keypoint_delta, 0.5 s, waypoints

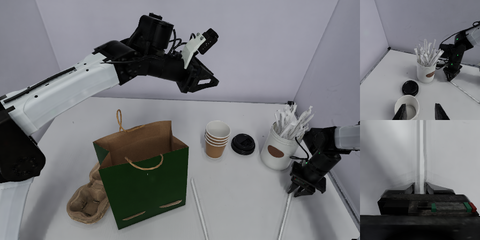R 394 661 407, -21 98 -5, -84 -15 52, 16. L 90 304 514, 90 36 24, 26 0 -97, 31. Camera 676, 2 66 75, 100 -3 0

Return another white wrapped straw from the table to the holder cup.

R500494503489498509512502495 L500500500501500496499500505
